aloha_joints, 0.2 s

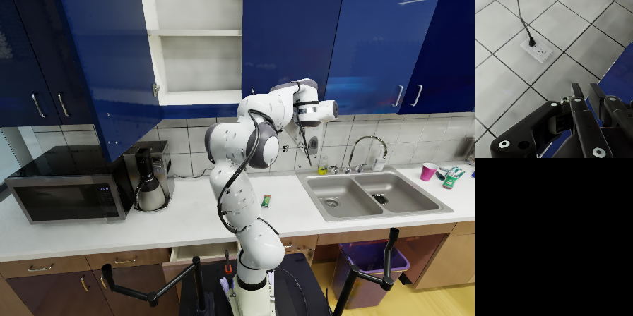R joints -71 -20 23 -122 76 99 -48, 522 -186 751, 76 52 -38, -8 66 75, 14. Camera -518 126 1120, 87 -12 -47, -14 -99 0
[-1.231, -0.353, 0.400, -2.128, 1.332, 1.735, -0.844, 0.16]

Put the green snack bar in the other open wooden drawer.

[-1.272, -0.247, 0.446, -2.070, 1.068, 1.727, -0.772, 0.46]
